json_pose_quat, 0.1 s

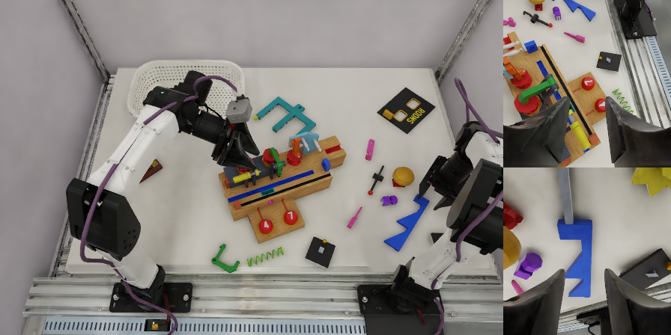R 249 -416 56, 2 -1 -100, -62 -79 -1, 45. L 252 53 259, -21 -92 -33, -97 17 15, 40. Camera -182 46 958, 50 1 -86, 1 -100 -1
{"right": {"position": [0.249, -0.416, 0.056], "rotation": [0.002, -0.945, 0.327, -0.013], "gripper": 0.045}, "left": {"position": [0.252, 0.053, 0.259], "rotation": [0.480, 0.557, -0.596, 0.322], "gripper": 0.040}}

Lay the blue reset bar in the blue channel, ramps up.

{"right": {"position": [0.244, -0.413, 0.056], "rotation": [0.004, -0.945, 0.327, -0.002]}}
